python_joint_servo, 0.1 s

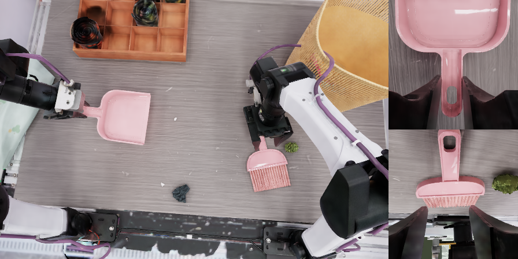R joints 21 117 87 -75 -1 7, 265 -193 59, -24 -7 -97, 25 -97 1, 53. L joints 15 105 83 -84 41 113, 306 296 121, -2 -69 -72, -100 3 0, 25. Camera 161 -1 751, 18 1 -98, 7 -100 0
right.servo_j([0.360, 2.035, 1.522, -1.307, -0.016, 0.126])
right.gripper.move(0.053)
left.servo_j([0.260, 1.828, 1.452, -1.458, 0.720, 1.964])
left.gripper.move(0.025)

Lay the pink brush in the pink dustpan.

right.servo_j([0.347, 2.094, 1.569, -1.329, -0.019, 0.095])
right.gripper.move(0.051)
left.gripper.move(0.000)
